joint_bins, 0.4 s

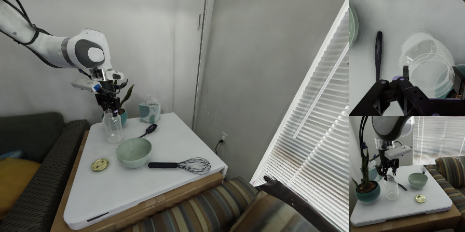R joints 13 52 9 -74 -8 125 17, 705 249 159, 0 -1 -100, -9 100 -1, 60. Camera 403 -304 439, 77 46 -45, 53 -85 5

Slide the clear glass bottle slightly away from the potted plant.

128 128 128 128 128 128 128 59
